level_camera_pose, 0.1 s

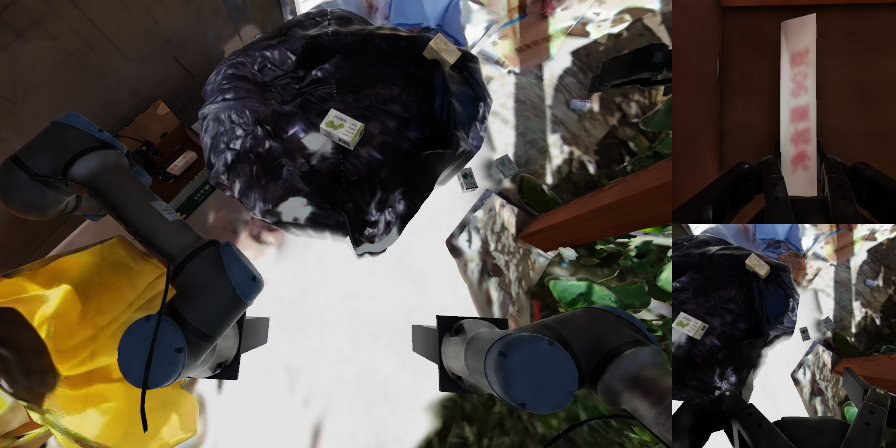R 375 337 282, 3 89 45, 100 0 -6, 88. L -711 1149 556, 18 96 23, 77 1 -64, 32. Camera 1183, -2 96 28, 100 2 0
R594584321503589545600500494088 L322787389518596523577501436032

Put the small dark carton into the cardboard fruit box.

L322787389518596523577501436047
